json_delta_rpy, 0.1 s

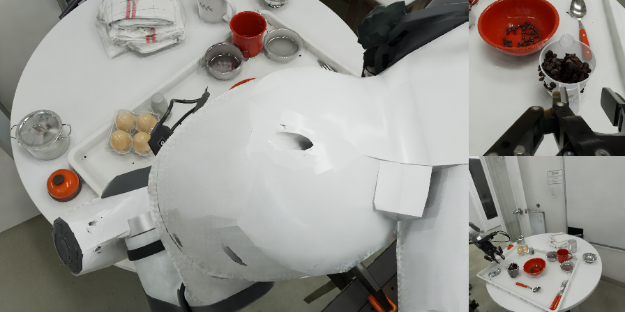R 468 148 130, 7 -76 -65, -100 -10 0, 37. Camera 223 331 828, 35 -29 -89, -64 -77 0

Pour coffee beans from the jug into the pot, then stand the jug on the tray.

{"arm": {"position": {"x": -0.2, "y": 1.6, "z": -1.7}, "grip": 0.51}}
